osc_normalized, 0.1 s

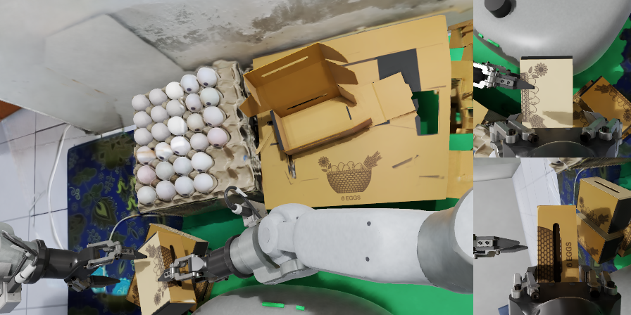R 214 212 293, -35 87 -34, -6 -38 -92, 61. L 226 290 330, -7 -36 -93, -58 77 -26, 96. Camera 317 -200 974, 18 40 -90, 9 -92 -39

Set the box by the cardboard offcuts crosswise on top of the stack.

[0.000, 0.008, 0.003, 0.000, 0.000, 0.000, -0.15, 0.004, 0.001, 0.001, -0.001, 0.000, 0.003, -1.00]
